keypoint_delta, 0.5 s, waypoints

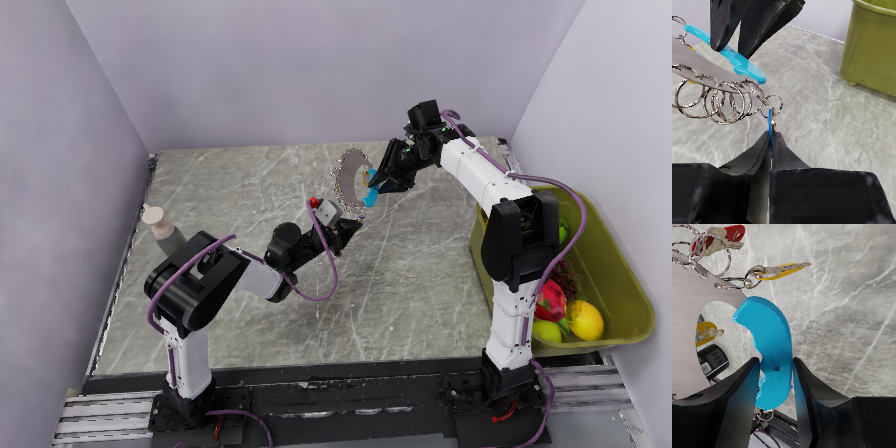R 91 706 601, -53 77 35, 78 60 -14, 27. L 36 735 505, 80 -4 60, 60 -6 -80, 4. Camera 881, -1 82 57, 100 2 0

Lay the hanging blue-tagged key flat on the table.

R464533490573558471536514481 L521540452465527543465529529
